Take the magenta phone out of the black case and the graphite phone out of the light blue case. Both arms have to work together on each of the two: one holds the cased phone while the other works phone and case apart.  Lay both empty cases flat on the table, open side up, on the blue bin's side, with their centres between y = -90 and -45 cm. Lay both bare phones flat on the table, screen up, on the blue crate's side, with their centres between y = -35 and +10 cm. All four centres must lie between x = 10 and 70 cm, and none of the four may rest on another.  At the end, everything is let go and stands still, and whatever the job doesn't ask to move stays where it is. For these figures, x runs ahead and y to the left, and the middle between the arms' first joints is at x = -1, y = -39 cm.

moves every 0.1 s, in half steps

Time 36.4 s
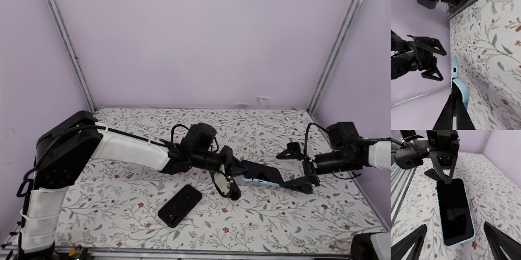C540 R563630355417551522517486598094 L540630355591540504460592500007

L499516492496502504493
L499514494
L500512496
L500512496
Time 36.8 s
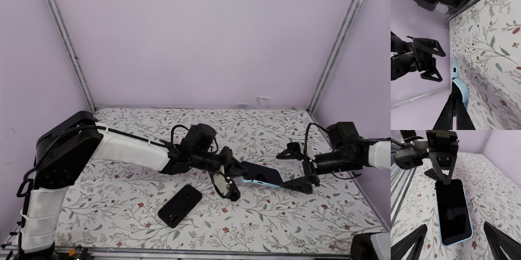C540 R563630355417551522517486598094 L539630355591541503459591499007

L500510498
L500510498
L500510498
L500510498
L500510498
L500510498
L500510498
L500508498
L500508500
L500508500
L500506500
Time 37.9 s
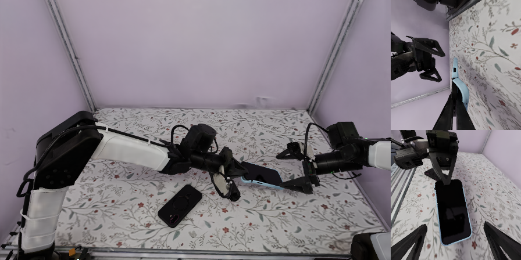C540 R563630355417551522517486598094 L539631355591541502459591498007

L502506500
L500506502
R481510506494492501500 L500506502
R465520512486484501500 L500506502
R447528511482476500500 L502506500
R436520512486472499500 L502504500
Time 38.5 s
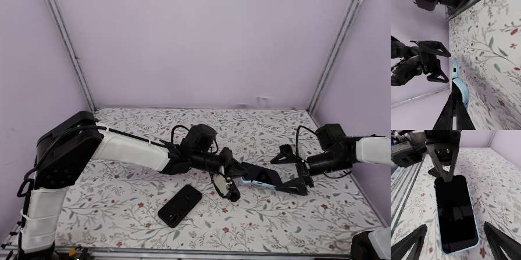C540 R559636355416553511511498599094 L539631355591542502458591498007

R441510510494476499500
R447506507496478500500
R465500508500486500500 L500496500
R479492512504492502500 L500496500
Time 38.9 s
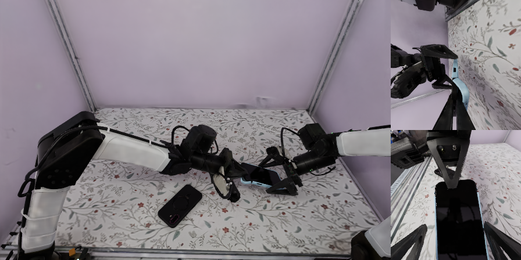C540 R553639355416554499502503600094 L539632355591542502458591498007

R489486511508496503495 L500496500
R491484511508498503495 L500496502
R491484511508498503500 L500496502
R491484511508498503500 L500496502
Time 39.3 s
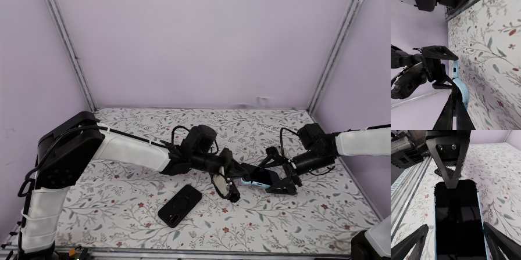C540 R553639355416554499501504600090 L539632354591542502458591498007

R491484511508498503500 L502496500
R491486509508498503500 L502496500
R493490505506498503494 L500496500
R498492502502498502494 L500496502
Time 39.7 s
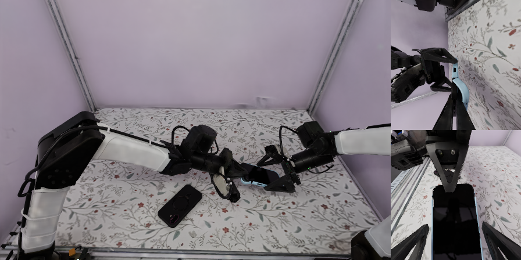C540 R552638356416554500500501600086 L539632354591542502458591498007

R500494500 L500496502
R500494500 L500496502
R500498496 L500496500
R501500494 L500496500
